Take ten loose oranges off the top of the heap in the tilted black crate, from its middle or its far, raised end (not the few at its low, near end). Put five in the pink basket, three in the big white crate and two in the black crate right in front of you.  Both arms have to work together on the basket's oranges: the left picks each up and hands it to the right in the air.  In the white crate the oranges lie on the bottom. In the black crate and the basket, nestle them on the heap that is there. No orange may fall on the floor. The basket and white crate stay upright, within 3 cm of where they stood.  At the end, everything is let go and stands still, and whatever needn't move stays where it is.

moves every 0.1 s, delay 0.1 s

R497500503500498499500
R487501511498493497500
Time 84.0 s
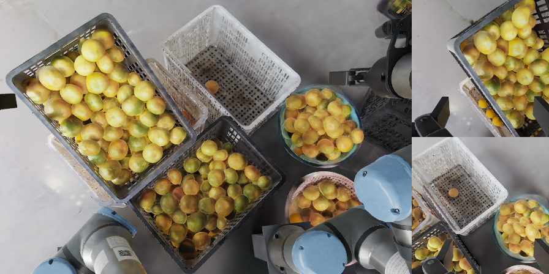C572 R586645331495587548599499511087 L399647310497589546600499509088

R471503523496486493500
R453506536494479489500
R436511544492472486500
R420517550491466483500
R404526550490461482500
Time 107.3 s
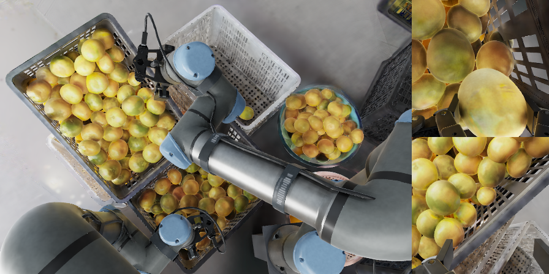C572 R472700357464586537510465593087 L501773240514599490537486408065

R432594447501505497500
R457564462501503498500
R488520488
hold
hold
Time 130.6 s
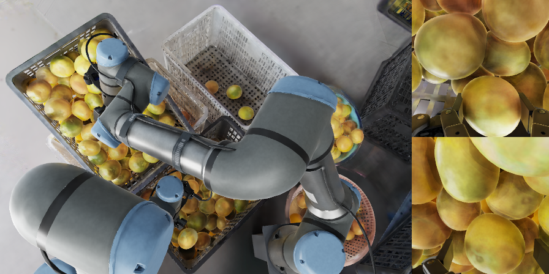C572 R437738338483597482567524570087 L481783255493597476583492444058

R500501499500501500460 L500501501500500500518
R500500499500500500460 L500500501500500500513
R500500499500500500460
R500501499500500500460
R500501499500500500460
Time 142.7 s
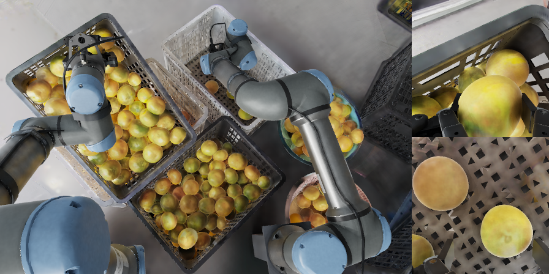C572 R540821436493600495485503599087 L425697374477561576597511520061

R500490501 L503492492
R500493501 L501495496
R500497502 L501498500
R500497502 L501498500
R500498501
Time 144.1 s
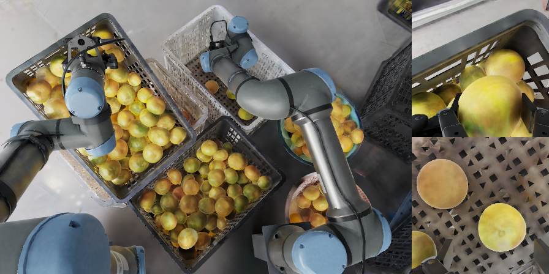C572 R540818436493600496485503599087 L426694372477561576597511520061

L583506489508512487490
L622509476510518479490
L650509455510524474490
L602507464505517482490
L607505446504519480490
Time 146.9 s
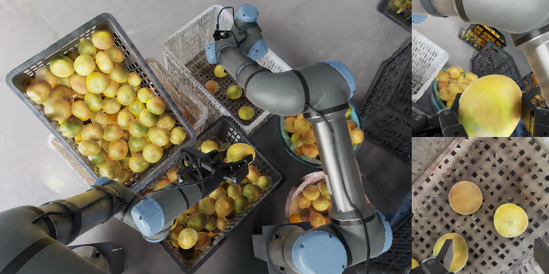C572 R538787426480597489512513598087 L536694298576530557562438451060

R499404453488525510500
R501400444487526510500
R502397434485527510500
R504398424484528510500
R505400416482528510500
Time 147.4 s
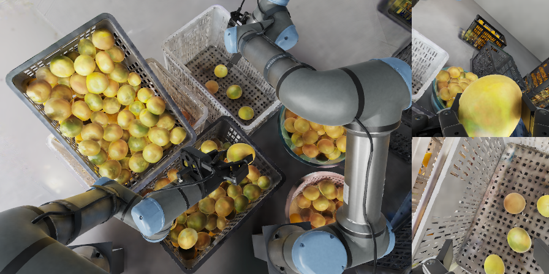C572 R539747402461590481542535583087 L536694298576530557562438451060

R506405409481528510500
R506411404479527509500
R506420400478527509500
R506430399478526508500
R506439400478525508500
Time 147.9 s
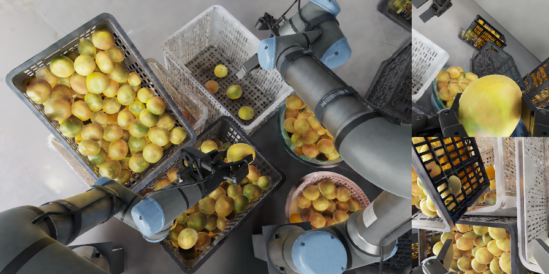C572 R541708359440576476563564544087 L536694298576530557562438451060

R506449404478523508500
R505459409478521508500
R504469416480518507500
R503476424481516506500
R502483434483514506500
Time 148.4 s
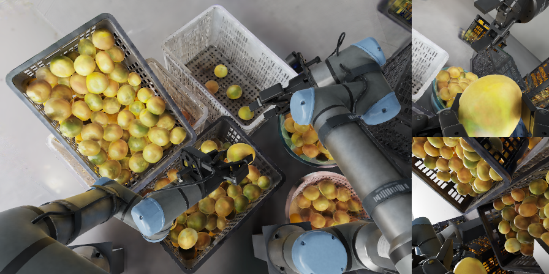C572 R543690319424560475562578500087 L536694298576530557562438451060

R502488444485512505500
R501493456488510504500
R501496468491507503500
R500499480494504502500
R500500491497501501500
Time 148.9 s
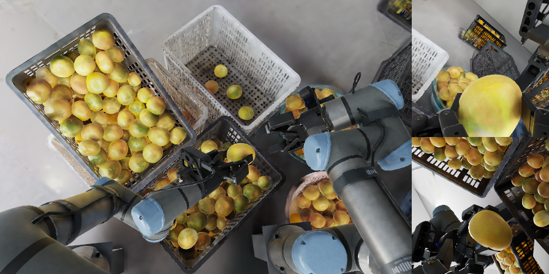C572 R544686300417551477555580477087 L536694298576530557562438451060

R500501498
hold
hold
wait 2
R496503499 L501499500
R492506498 L503498501
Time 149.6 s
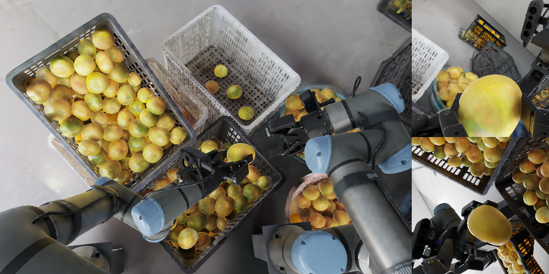C572 R544687300417551476555580476087 L536694298576530557562438451060

R489509497 L504498501
R489510497 L505497501
R489510496 L504497501
R488509496 L504496501
R489507496 L506495502
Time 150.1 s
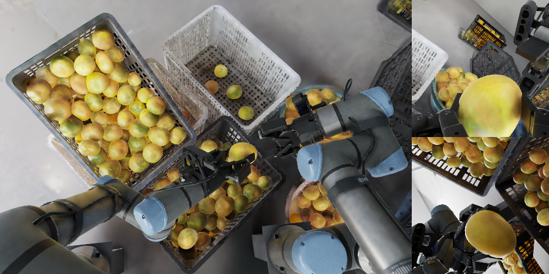C572 R539690298417551476555580476087 L538693299576531557562438451060

R489507496 L509493502
R492506496 L509493502
R493505497 L508494501
R496503499 L505496501
R497503499 L504497501
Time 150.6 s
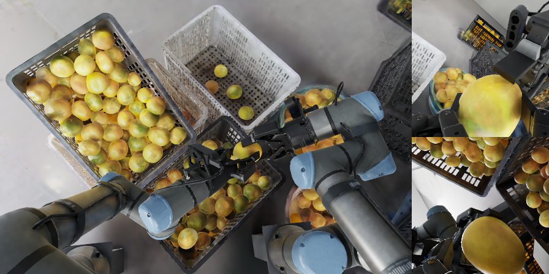C572 R535692297417551476555580476087 L541691300576531557562438451060

R498502499500500500460 L502498500
R498502498500500500460 L502498500
R499501499500500500460 L501498500
R500501499500500500460 L501498500
R503500500499500500460 L501497500
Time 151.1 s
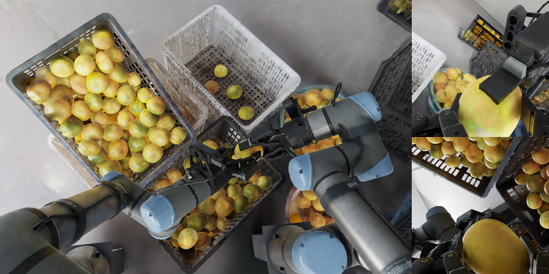C572 R535692297417550476555580476061 L541691300576531557562438451060

R501501500500500500460
R502501500499500500460 L501498499
R501501500500500500460
L499498499501499500528
L499498499501500500528
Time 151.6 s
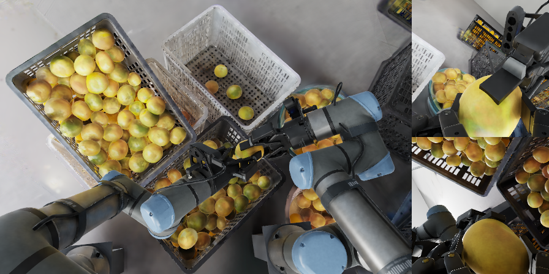C572 R535692297417550476555580476061 L541691300576531557562438451060

L499498499501500500528
L500498499500500500522
R503497501 L497496497500500500510
R505493502 L495493495
R507489503 L492491494
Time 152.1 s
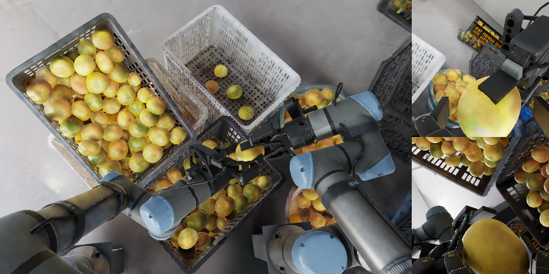C572 R536692298417550476555580476061 L540690299576530558562439451088

R507489502 L492490495
R507489502 L492491495
R507489502 L493490494
R507488502 L493491494
R507488502 L492490494
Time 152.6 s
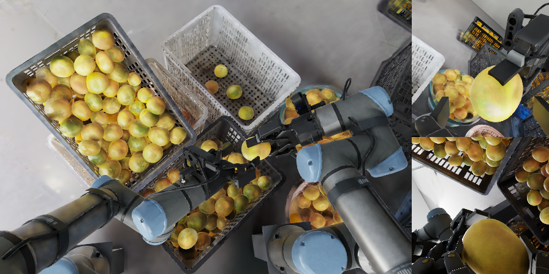C572 R539687298417550476555580476061 L537685296576530558562439451088

R505492501 L495494497
R502497501 L497497499
hold
hold
hold
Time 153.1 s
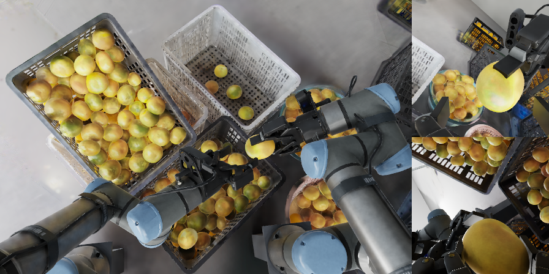C572 R541685299417550476555580476061 L536684296576530558562439451088

hold
R503504503500501499490
R510517510501502496490
R523536520501505491490
R537556529501507486490
R553573534500510482490
R569588534499511479490
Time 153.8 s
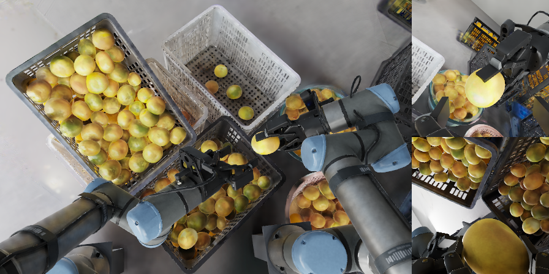C572 R555707310426565485566569471061 L536684296576530558562439451088

R585599528498512477490
R599607518497513475490
R611611504495514473490
R574571497496509482490
R578571485494509481490
